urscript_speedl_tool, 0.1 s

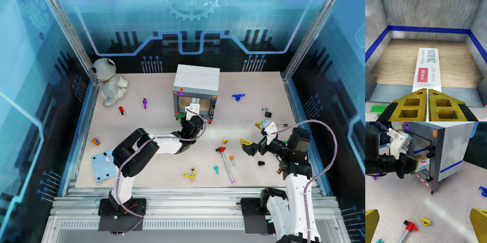R 260 760 396, -66 31 68, 72 -1 70, 93. L 42 864 568, 13 31 94, 99 -4 -13, 0. Camera 984, -1 86 51, 100 1 0

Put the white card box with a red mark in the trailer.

speedl(in_tool([0.000, 0.000, 0.000, 0.00, 0.00, 0.00]), a=5) # right
rq_move(0) # right
speedl(in_tool([0.000, 0.001, 0.007, 0.01, -0.01, 0.03]), a=5) # left
rq_move(255) # left
